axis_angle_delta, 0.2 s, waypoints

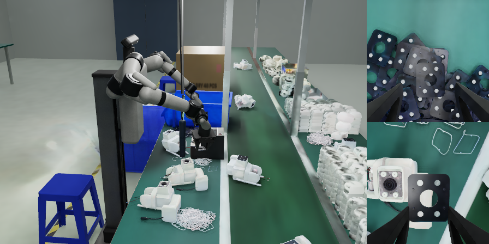R 374 -225 178, -11 26 -96, 94 34 -2, 44. L 334 347 76, 6 -41 -91, -99 -13 0, 59. Camera 440 -1755 870, -9 93 -34, 99 10 0

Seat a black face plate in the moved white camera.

right position: -1.6 -0.5 -1.2; rotation: 0.91 -0.09 -0.40 1.0; gripper: 3.8
left position: -0.1 0.2 -1.1; rotation: 0.53 -0.85 -0.03 1.8; gripper: 5.9
